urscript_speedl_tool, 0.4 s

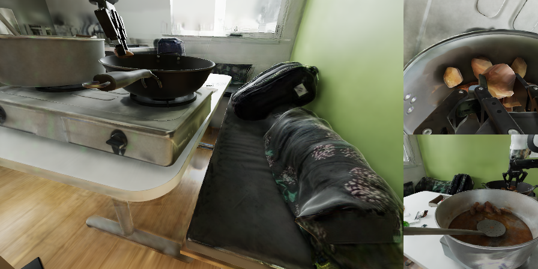R -230 37 537, 22 98 0, -13 3 99, 38. Camera 287, 2 50 87, 100 -5 0

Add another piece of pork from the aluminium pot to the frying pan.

speedl(in_tool([0.001, -0.001, 0.056, 0.00, 0.01, 0.00]), a=5)
rq_move(255)
